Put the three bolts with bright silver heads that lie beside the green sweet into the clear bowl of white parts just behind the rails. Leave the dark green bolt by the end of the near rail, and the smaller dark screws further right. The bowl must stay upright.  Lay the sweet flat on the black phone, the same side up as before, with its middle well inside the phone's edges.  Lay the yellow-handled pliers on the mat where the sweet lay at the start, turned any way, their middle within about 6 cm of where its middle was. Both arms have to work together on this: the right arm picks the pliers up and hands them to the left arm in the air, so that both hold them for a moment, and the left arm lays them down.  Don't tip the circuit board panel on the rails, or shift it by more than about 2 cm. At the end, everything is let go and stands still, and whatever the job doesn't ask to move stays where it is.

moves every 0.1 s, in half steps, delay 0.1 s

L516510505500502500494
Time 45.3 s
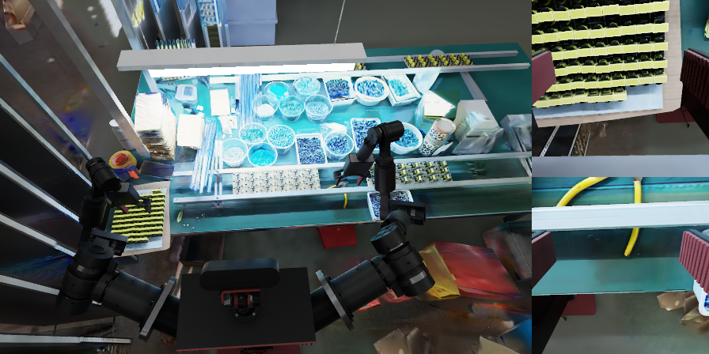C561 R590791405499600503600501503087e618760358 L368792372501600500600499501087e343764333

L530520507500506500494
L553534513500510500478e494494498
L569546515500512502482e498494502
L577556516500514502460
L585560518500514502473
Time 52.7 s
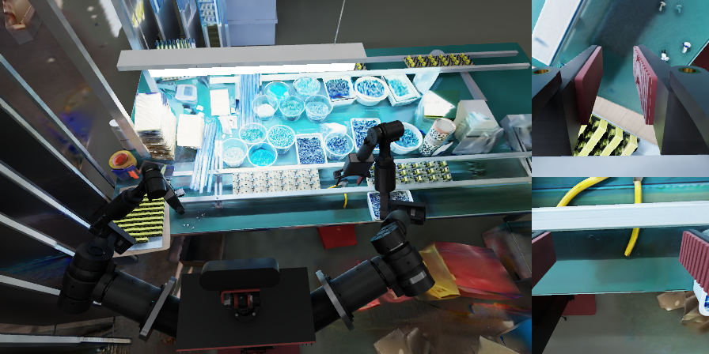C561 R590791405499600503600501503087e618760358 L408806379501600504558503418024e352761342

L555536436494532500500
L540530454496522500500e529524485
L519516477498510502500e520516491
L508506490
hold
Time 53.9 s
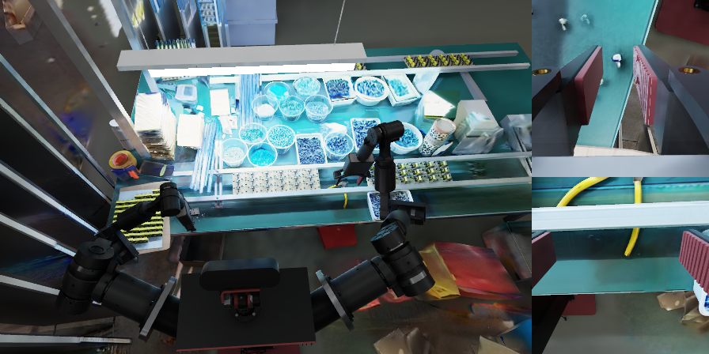C561 R590791405499600503600501503087e618760358 L419820366501600500531500405024e355767338

L498518500
L500508500500500500476
L500502500500500500476e508508494
L498500500500500500487e508506496
L500500498500500500493
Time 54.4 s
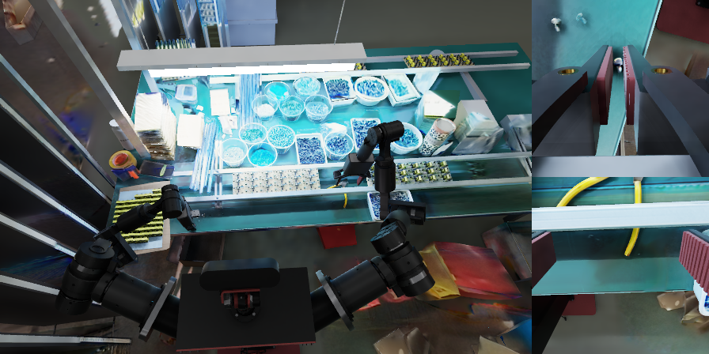C561 R590791405499600503600501503087e618760358 L419822366501600500530500405008e355767336

L500500500500500502493
L500500500500500500493
hold
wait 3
L500476504
L500452510
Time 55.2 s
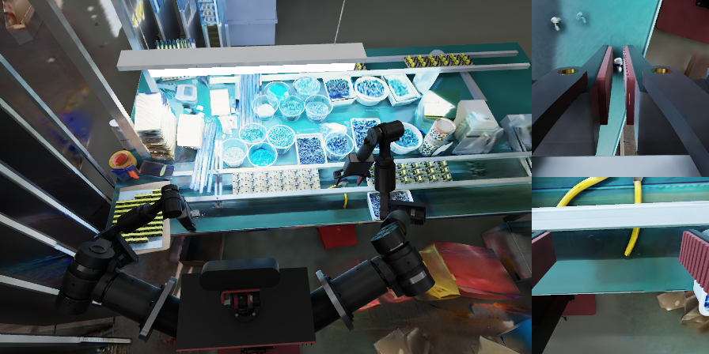C561 R590791405499600503600501503087e618760358 L418821366501600500531500405008e355767337

L502420534506498496493
L503398554510498494493
L511392571512498493493
L516394583514498493493
L528408593514498493493
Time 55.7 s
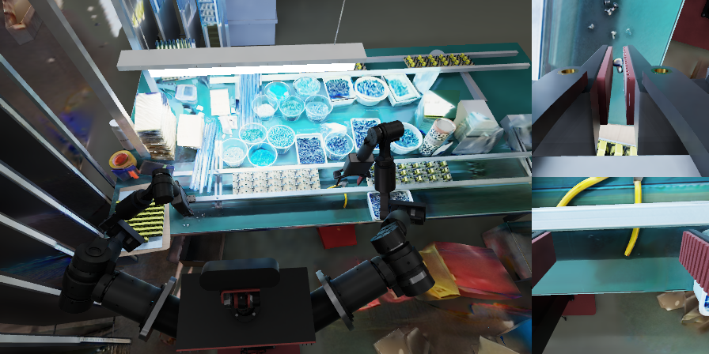C561 R590791405499600503600501503087e618760358 L419800378504600506532505405008e360760347

L535420600512500493493e540450554
L543438608512500493493
L553452613512498493493
L559474617512498495493
L563488617512498495493
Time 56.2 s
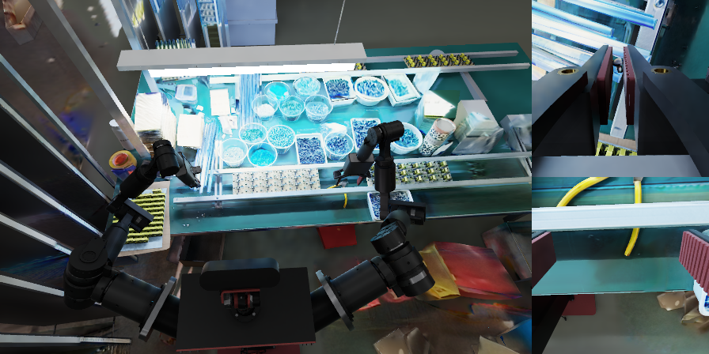C561 R590791405499600503600501503087e618760358 L429784405510598517533513407008e369748360

L563502615512500495493
L565512615512500495493
L563528611510500494493
L561538609510500494493
L557552603510500496493
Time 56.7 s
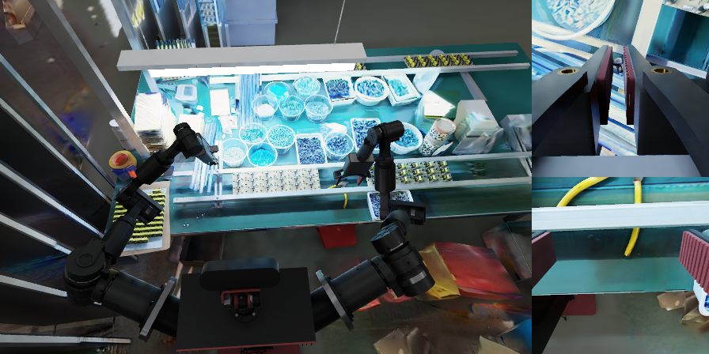C561 R590791405499600503600501503087e618760358 L446787435515595527533521408008e379741365

L555564599510500496493
L546578588508500496493
L538590578508500496493
L526580553
L519564531502500498493
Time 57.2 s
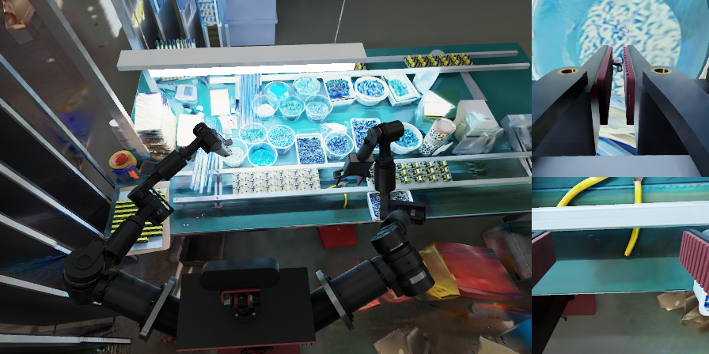C561 R590791405499600503600501503087e618760358 L458808459519592535534527410008e391739365

L509534514
L504510502
hold
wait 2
L500500502500500500517
L500500500500500500517
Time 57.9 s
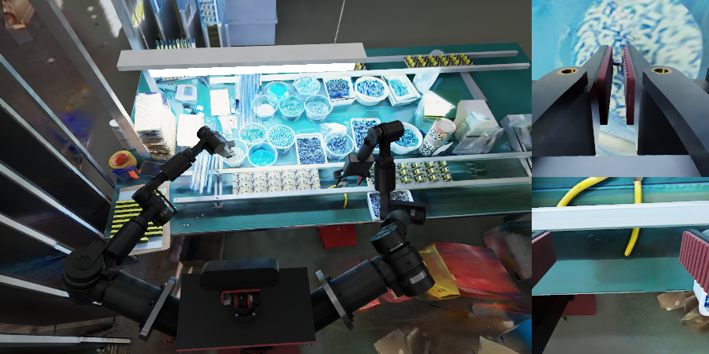C561 R590791405499600503600501503087e618760358 L459812461520591536534528410008e394740365

L494478492500502500515
L489456481
L480428465498504504500
L470410449494506508500
L459412430494510508500
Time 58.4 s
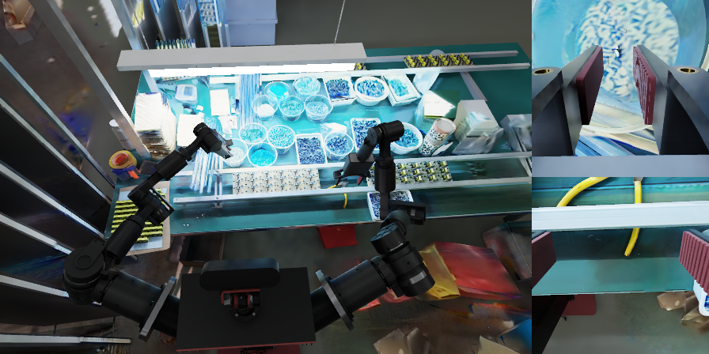C561 R590791405499600503600501503087e618760358 L456802455518592534531527409023e389739365

L454420418496512508500
L444440405494512508500
L441452399494512508500
L437466395494512508500
L437476393494514508500
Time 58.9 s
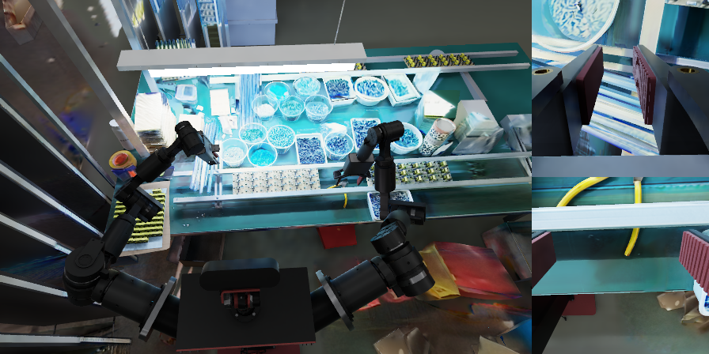C561 R590791405499600503600501503087e618760358 L444784431514595527519524405023e377739365

L437488391492514510500
L435498391492514510500
L437512393492516508500
L437524393492516508500
L439540399490516510500
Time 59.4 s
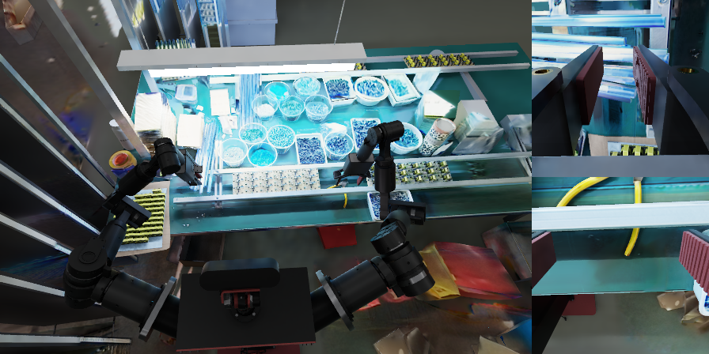C561 R590791405499600503600501503087e618760358 L426784400509598517503517402023e364747359

L442554403488518509500
L446570411488518509500
L448580417488516509500
L452586424488516507500
L455590430488516507500
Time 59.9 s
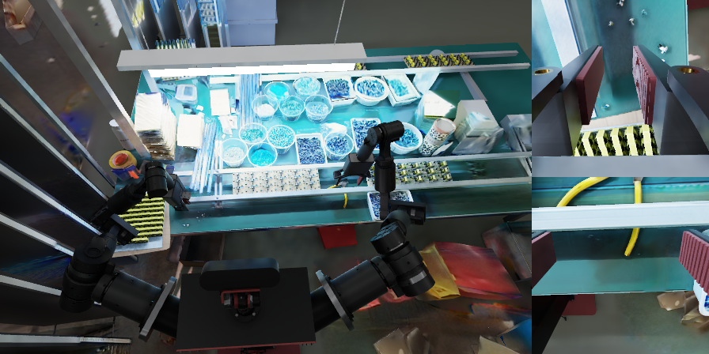C561 R590791405499600503600501503087e618760358 L414799380504600507487507401023e354756348

L464574446488512505500e471534445
L474556459490508504500e482526457
L489530477
L494510492
L498502500
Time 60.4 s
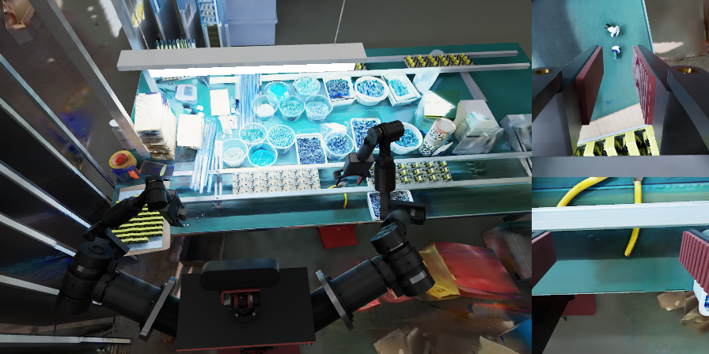C561 R590791405499600503600501503087e618760358 L407813369501600499479499402023e346763337

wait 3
L500516502502492500500
L498532502500484500500
L496538500500488502500
L498534500500494500500
L500524498
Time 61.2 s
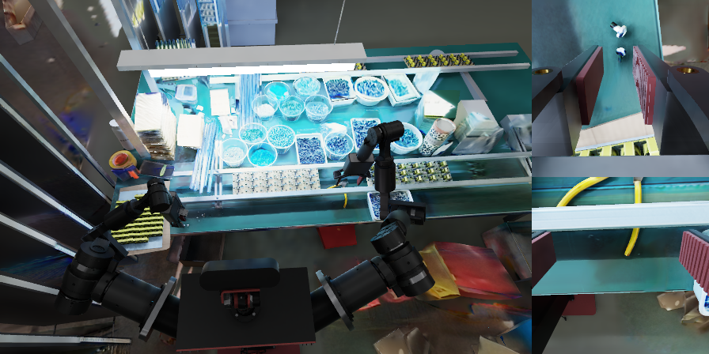C561 R590791405499600503600501503087e618760358 L407820370501600500487500401023e346764335

L498518498
L498510500500500502477
L500504500500500502477e508508496
L500500500500500500488e506506496
L502500498498498498494
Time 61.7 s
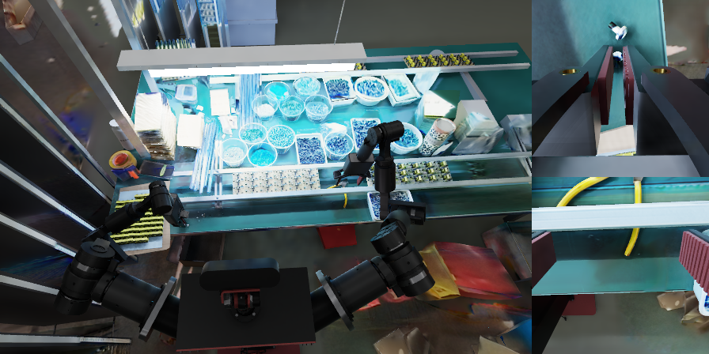C561 R590791405499600503600501503087e618760358 L407822370500600500487500401007e346765333

L500500498500498500494
L500500500500500500494
hold
hold
hold
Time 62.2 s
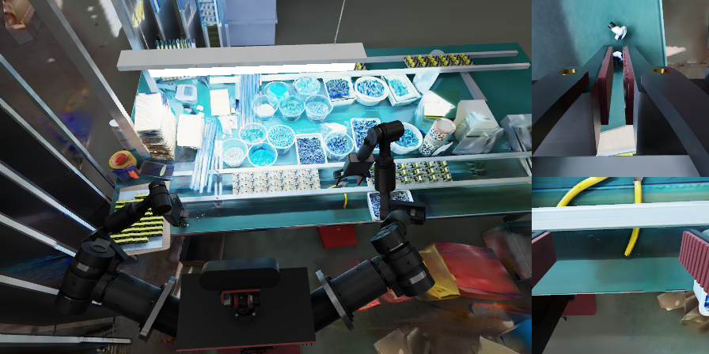C561 R590791405499600503600501503087e618760358 L407822370500600500487500401007e346765333

hold
L502476504
L506452508502498500494
L518420533506494496494
L530400551508492494494
L541394570510490492494
L546398578512488493494
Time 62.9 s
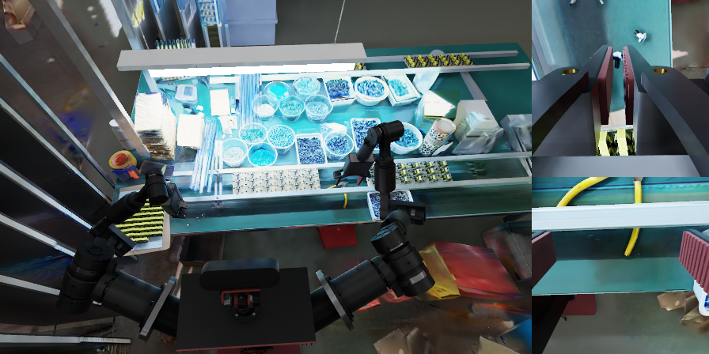C561 R590791405499600503600501503087e618760358 L411805377502600503493504400007e353761343

L552410587512488493494
L558420593512488493494
L563438601510486490494
L567452605510486490494
L569470609510486492494
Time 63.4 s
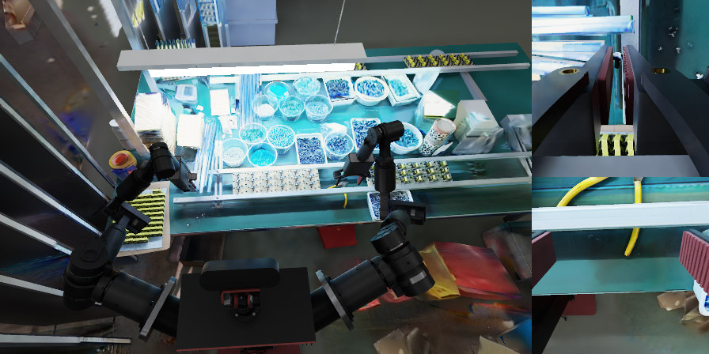C561 R590791405499600503600501503087e618760358 L426785403509598515508514401007e367749359

L573484612512486493494
L573500610510486490494
L571512609510488490494
L567526607508488492494
L567536605508488492494
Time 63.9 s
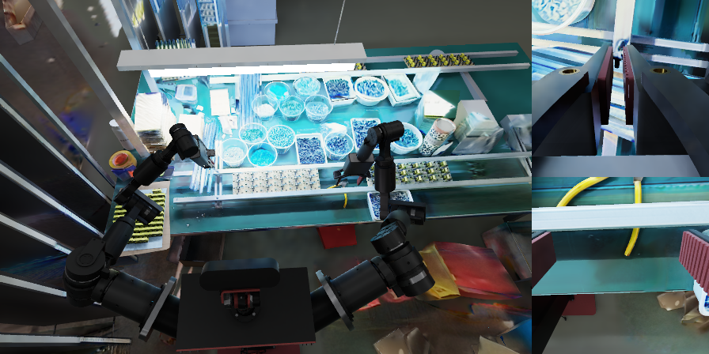C561 R590791405499600503600501503087e618760358 L444786432514596525521522405007e380741365

L563552601508488490494
L560564597508488490494
L550580582508490492494
L545588572508492494494
L532578552504494496494
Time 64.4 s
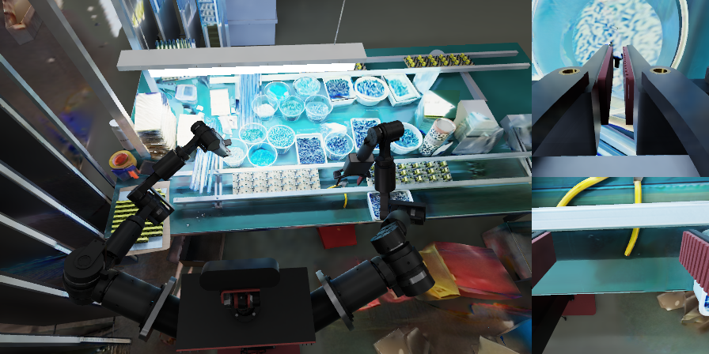C561 R590791405499600503600501503087e618760358 L459804456519592534532527409007e391740365

L521566531502496498494
L511534515
L502512502
hold
hold
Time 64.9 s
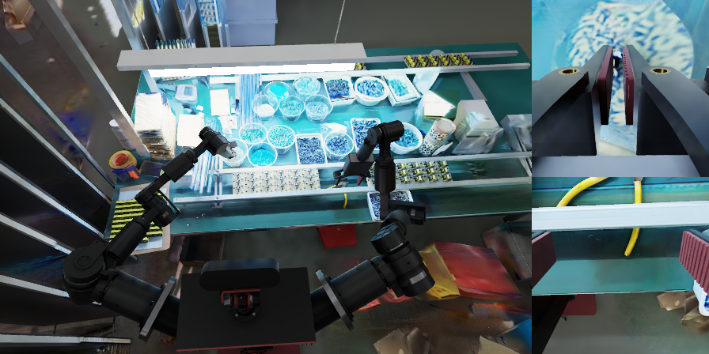C561 R590791405499600503600501503087e618760358 L461812460519591536534528410007e396741364

L500498502500500500518
L500498502500500500518
L496478492500500500516
L491458482
L478430467496494500500
L466412452492490500500
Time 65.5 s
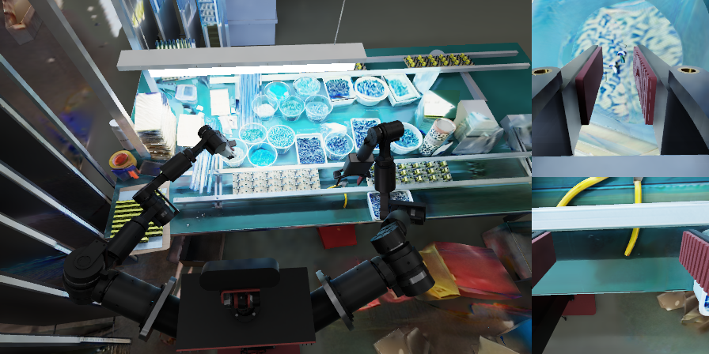C561 R590791405499600503600501503087e618760358 L459804456518592535535527410023e393740364

L457414434490490500500
L450422422490488500500
L444436409490490502500
L443452401490490502500
L441466397490488502500
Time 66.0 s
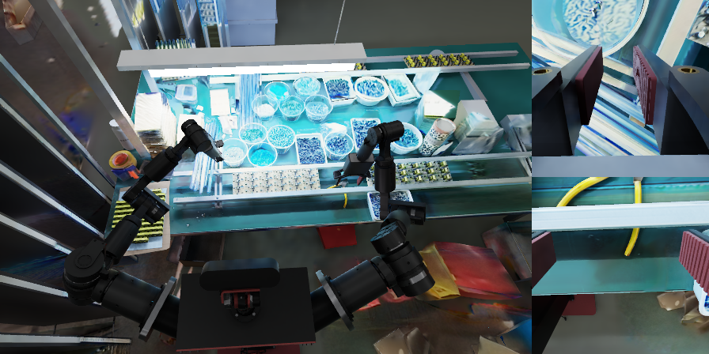C561 R590791405499600503600501503087e618760358 L448787437515595528544520412023e384741365

L441474395490490502500
L441486391490490502500
L441494391490488504500
L441510391488490503500
L443520391488490503500
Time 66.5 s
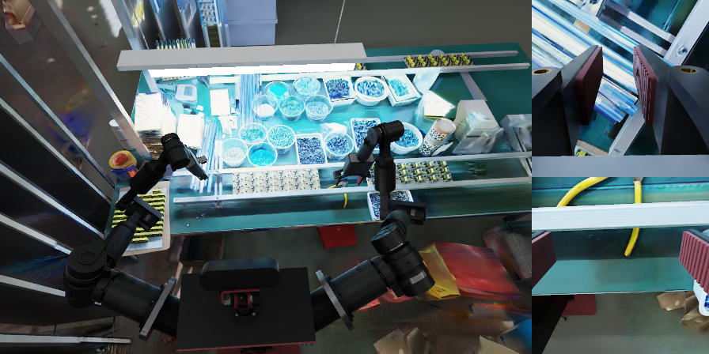C561 R590791405499600503600501503087e618760358 L432782409510597521554512416023e376749360

L447540395488488503500
L451554402486490503500
L454572408486490505500
L458580414486488505500
L462588422486488505500
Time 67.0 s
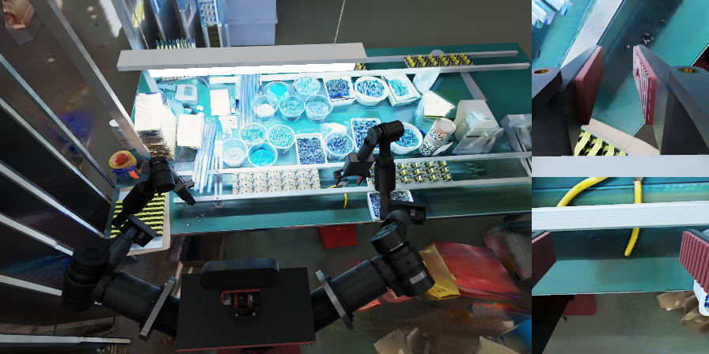C561 R590791405499600503600501503087e618760358 L419795384505599510562505422023e369762348

L463592430486490505500
L472576447488492503500e462530446
L480558459490494504500
L489530479496496502500
L496510492
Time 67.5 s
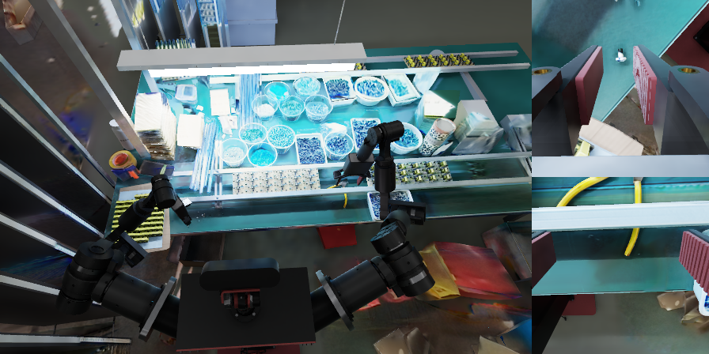C561 R590791405499600503600501503087e618760358 L412813370501600500568500426023e361771335

hold
hold
hold
L500518500
L500536498
L498538496
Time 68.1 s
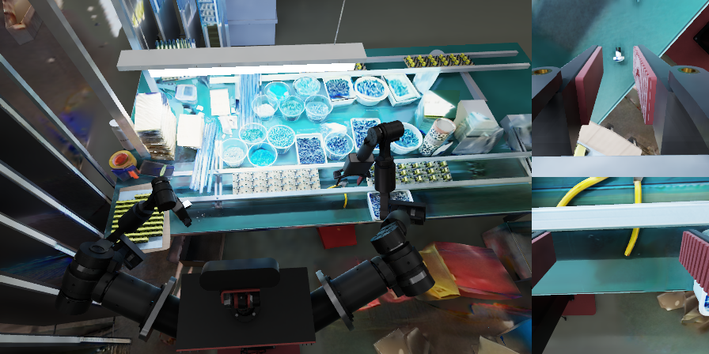C561 R590791405499600503600501503087e618760358 L413815370501600501568500427023e360772333

L498532496
L498522498
L498516500
L498508500500500500477
L500504500500500500477
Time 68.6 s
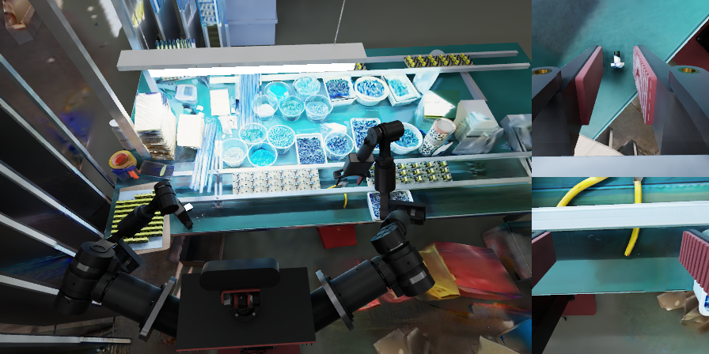C561 R590791405499600503600501503087e618760358 L412822369501600500568500427013e358773329

L500500500500502500487
L500500500500502500492
L500500500500500500492
L500500500500500500492
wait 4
L502476504
L504452510
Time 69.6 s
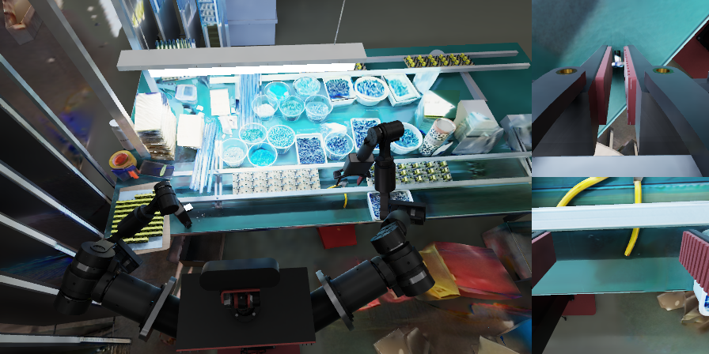C561 R590791405499600503600501503087e618760358 L412821369500600500568500427009e359772332

L512420533506500496492
L520398551508500494492
L529392567510500492492
L536394578512500493492
L544406586514500493492
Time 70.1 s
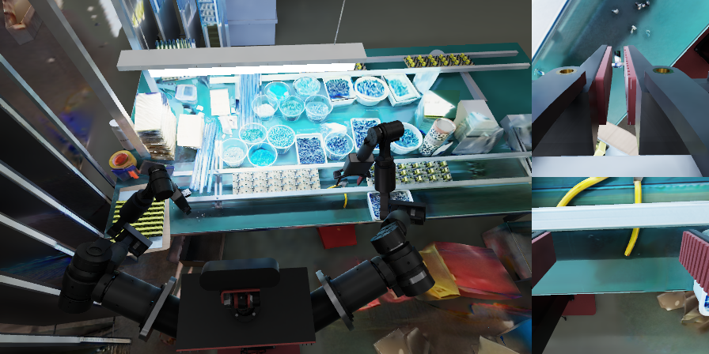C561 R590791405499600503600501503087e618760358 L416800380504600506568502427009e366765344

L550418592514500493492
L555438601512500493492
L561452609512500493492
L565472611512498495492
L567486613512498495492
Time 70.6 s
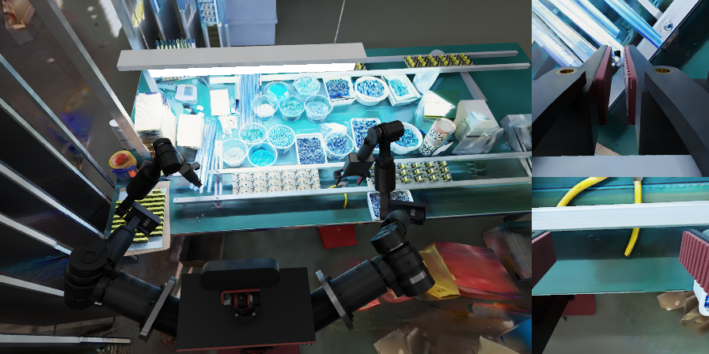C561 R590791405499600503600501503087e618760358 L432783408511598518568506427009e377751359

L567504611512498495492
L567514609510498494492
L567528607510500496492
L567538605510500494492
L563554599510500494492
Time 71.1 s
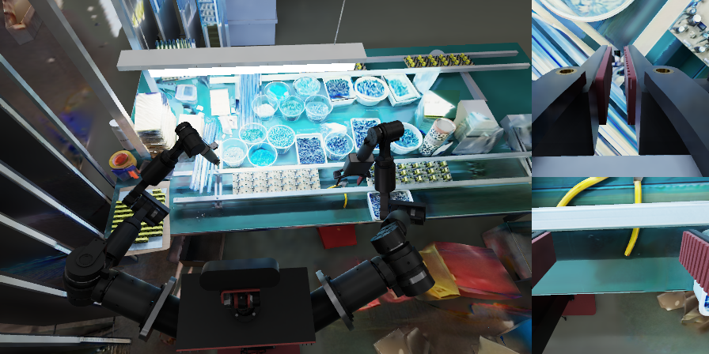C561 R590791405499600503600501503087e618760358 L449788437516595528569509428009e386744364

L560566595510498496492
L554578581510498496492
L549586570510500496492
L534578548
L521566529
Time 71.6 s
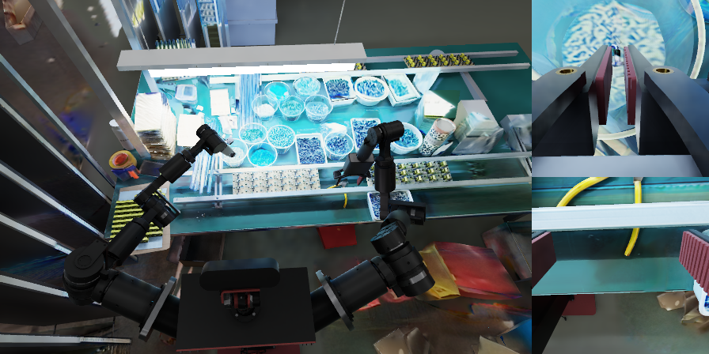C561 R590791405499600503600501503087e618760358 L461806456519592535570513429009e395742363

L511534513
L504510502
hold
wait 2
L502498500500500498516
L500498500500500498516
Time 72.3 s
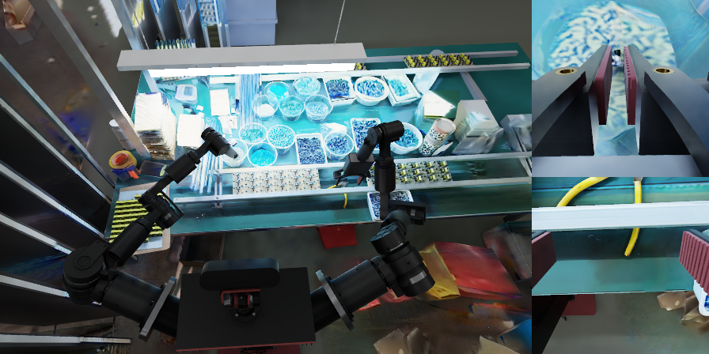C561 R590791405499600503600501503087e618760358 L463812459519592535570513430009e399742363

L496478492500500500514
Re524488499 L493456486
Re530484499 L495432470496498500500
L498416456492496500500
R500506494500504500495 L507422432490498500500
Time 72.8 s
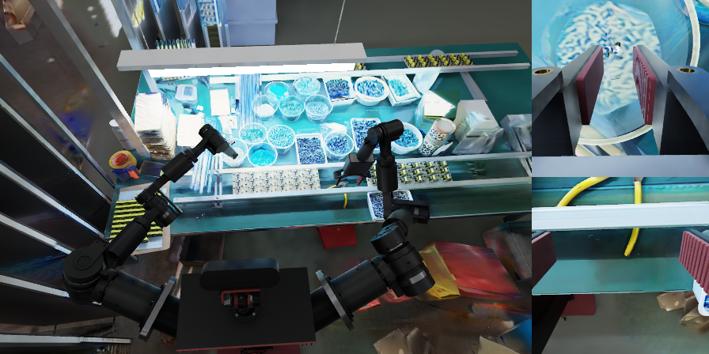C561 R590791405499600503600501504087e621759358 L462802453518592534570512430023e397741364

R500512490500506500495 L512438412490498502500
R503518484498510500489e533498484 L517462393490498502500
R505524480498512500492e539500478 L522478381492500502500
R509530474498514500477 L524498373492500502500
R507536468498518500482 L526508373490500502500
